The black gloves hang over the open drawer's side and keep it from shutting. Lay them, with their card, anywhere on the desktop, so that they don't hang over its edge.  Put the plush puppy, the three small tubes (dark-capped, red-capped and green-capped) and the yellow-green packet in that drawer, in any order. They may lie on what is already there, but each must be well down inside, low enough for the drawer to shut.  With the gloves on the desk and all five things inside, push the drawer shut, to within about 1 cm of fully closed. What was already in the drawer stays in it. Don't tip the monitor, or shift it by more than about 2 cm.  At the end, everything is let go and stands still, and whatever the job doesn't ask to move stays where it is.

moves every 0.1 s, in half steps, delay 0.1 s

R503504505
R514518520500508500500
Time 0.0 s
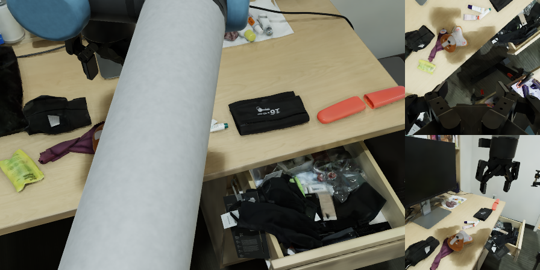C551 R463629381499600503591502458085

R533538539501516497500
R553562557500526496500
R571582567500534493500
R586602574500542493500
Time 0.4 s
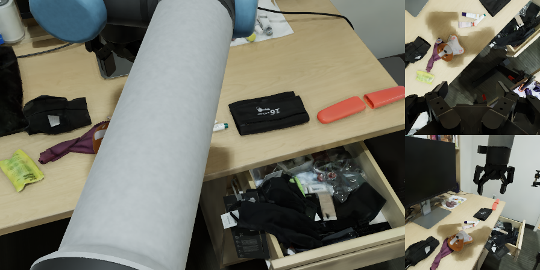C551 R469636389502600504586501449085

R602620572500546493500
R615634564500550493500
R625644549502556492500
R631652531502560492500
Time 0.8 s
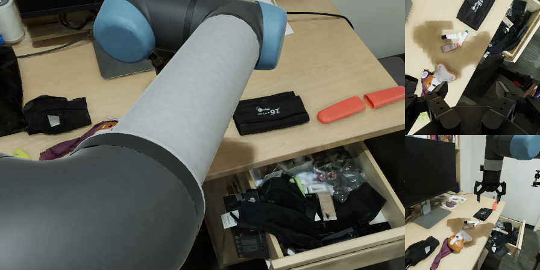C551 R488657402507600504567498426085

R633654511501560490500
R630654492501560490500
R622650471501560490500
R612642454502560492500
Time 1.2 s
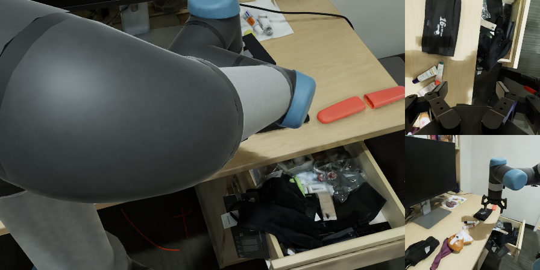C551 R512683405515599502535497406085

R597630440502558492500
R583616432502556492500
R568602427502552492500
R555586425502546492500
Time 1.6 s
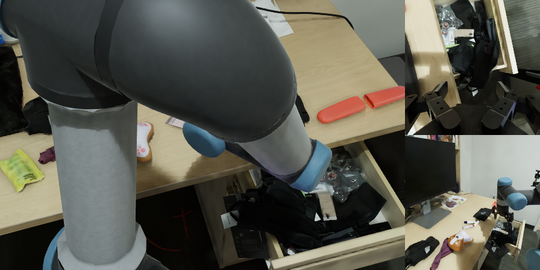C551 R528704397520598499503498400085

R541570429500538493500
R528554439500532496500
R519538454500524496500
R509524469499516498500
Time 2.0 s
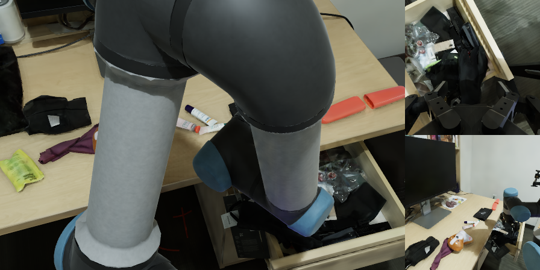C551 R537717384524597494476500403085

R501512483499506498500
R498506492
R497504495
R497504495
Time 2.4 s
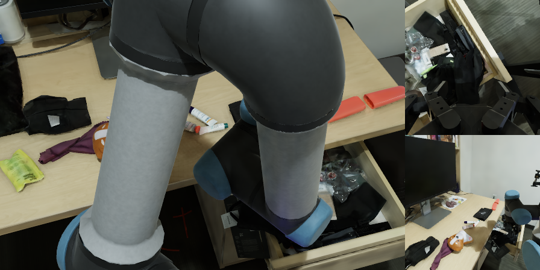C551 R539719382526596493472501404085

R497504495
R497504495
R497502495
hold
hold
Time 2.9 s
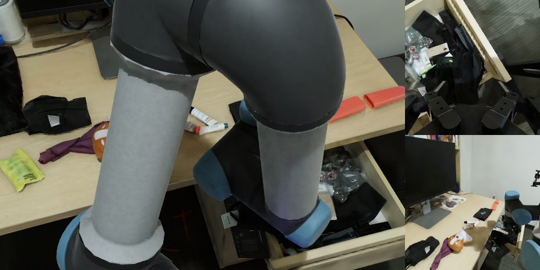C551 R538720382525596493472500404085

hold
hold
R501512502
R501524506
R502532508
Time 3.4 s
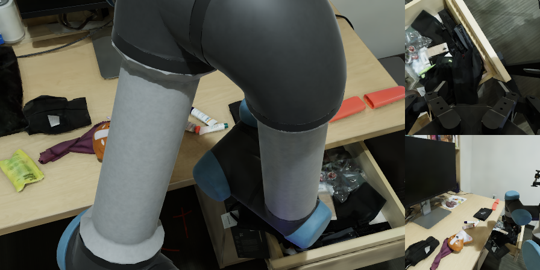C551 R538721382525597493471500404085

R502532511
R502530511
R500532512
R502530511
